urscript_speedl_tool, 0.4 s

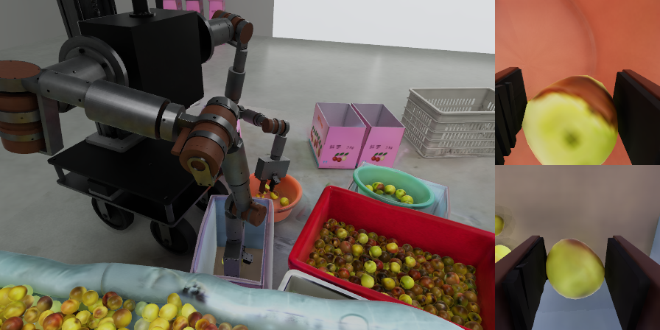R -38 817 605, 0 100 1, -9 1 -100, 34. L 82 825 1022, -22 95 -20, -79 -30 -53, 45. Base. Camera 952, 0 56 83, 100 0 0

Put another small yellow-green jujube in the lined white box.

speedl(in_tool([0.000, 0.001, 0.057, 0.00, 0.00, 0.00]), a=5) # right
rq_move(156) # right
speedl(in_tool([-0.024, 0.007, 0.054, -0.02, -0.02, -0.01]), a=5) # left
rq_move(118) # left
set_base([0.000, 0.000, 0.000])
